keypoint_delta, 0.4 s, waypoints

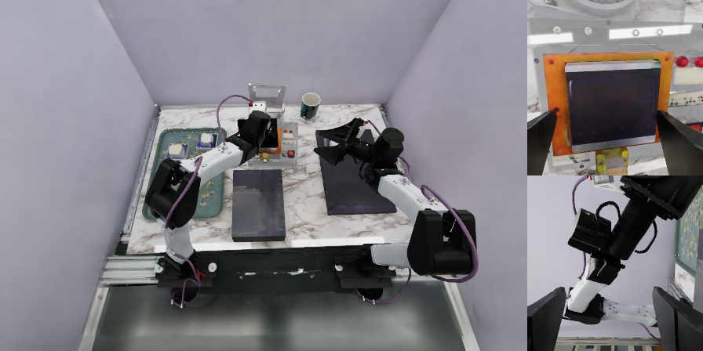R 181 570 444, -85 1 53, 0 100 -2, 76. L -2 700 570, 18 51 84, 98 -17 -11, 88. Camera 851, 0 87 49, 100 0 0

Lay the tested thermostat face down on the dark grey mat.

R500500500500504499500495501 L501494499496497502505495502
